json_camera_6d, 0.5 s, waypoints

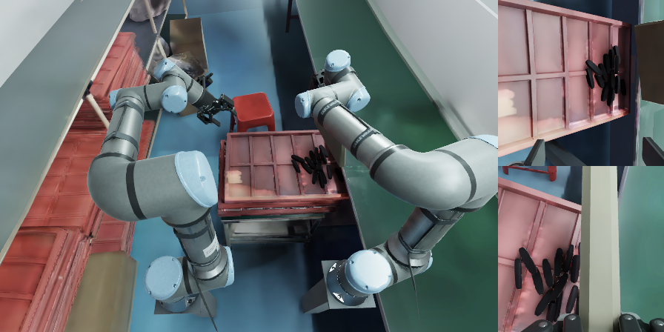R 340 -221 1102, 20 35 91, 92 -39 -6, 25. L -83 -184 1046, 63 41 66, 78 -37 -51, 88. Camera 1292, -1 -55 -84
{"right": {"position": [0.340, -0.221, 1.102], "rotation": [-0.332, -0.852, 0.404, 0.921, -0.385, -0.055], "gripper": 0.025}, "left": {"position": [-0.083, -0.184, 1.046], "rotation": [-0.035, -0.834, 0.551, 0.777, -0.369, -0.510], "gripper": 0.088}}

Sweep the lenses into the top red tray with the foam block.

{"right": {"position": [0.384, -0.104, 1.048], "rotation": [-0.284, -0.846, 0.451, 0.752, -0.488, -0.442], "gripper": 0.000}, "left": {"position": [-0.083, -0.184, 1.046], "rotation": [-0.035, -0.834, 0.551, 0.777, -0.369, -0.510], "gripper": 0.087}}
